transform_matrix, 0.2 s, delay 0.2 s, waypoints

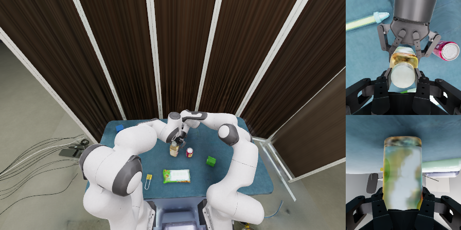R 412 14 85, -83 45 -34, -48 -88 0, 50. L 412 15 181, -1 0 -100, -34 -94 0, 38. Camera -87 46 1128, 63 -2 -77, -3 -100 0
right matrix: 0.302 -0.476 -0.826 0.412 -0.163 -0.879 0.448 0.014 -0.939 -0.001 -0.343 0.085; gripper: 0.050
left matrix: 0.941 -0.339 -0.008 0.412 -0.339 -0.941 -0.001 0.015 -0.007 0.003 -1.000 0.181; gripper: 0.038

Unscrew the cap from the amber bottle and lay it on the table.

right matrix: 0.308 -0.475 -0.824 0.413 -0.168 -0.880 0.445 0.015 -0.937 0.002 -0.351 0.082; gripper: 0.011
left matrix: 0.999 -0.049 -0.008 0.412 -0.049 -0.999 0.001 0.014 -0.008 0.000 -1.000 0.186; gripper: 0.000
